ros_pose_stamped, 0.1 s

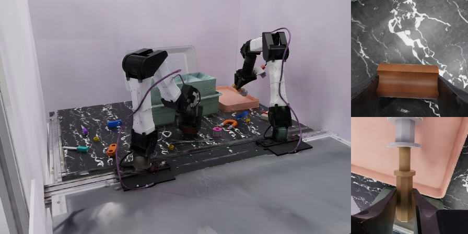R 455 -386 120, 36 -8 -93, -93 -1 -36, 20. L 217 16 32, 62 -50 -60, -60 -80 4, 68. Camera -919 553 583, 86 -35 -37, -38 -93 0
right_pose: {position: {x: 0.4547, y: -0.3855, z: 0.1200}, orientation: {x: -0.691, y: 0.698, z: -0.160, w: 0.102}}
right_gripper: {position: 0.0196}
left_pose: {position: {x: 0.2168, y: 0.0162, z: 0.0324}, orientation: {x: 0.852, y: -0.274, z: 0.416, w: 0.158}}
left_gripper: {position: 0.0684}

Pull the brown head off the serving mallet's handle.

right_pose: {position: {x: 0.4552, y: -0.3769, z: 0.1259}, orientation: {x: -0.693, y: 0.698, z: -0.064, w: 0.167}}
right_gripper: {position: 0.0000}
left_pose: {position: {x: 0.2247, y: 0.0212, z: 0.0263}, orientation: {x: 0.853, y: -0.264, z: 0.426, w: 0.142}}
left_gripper: {position: 0.0270}
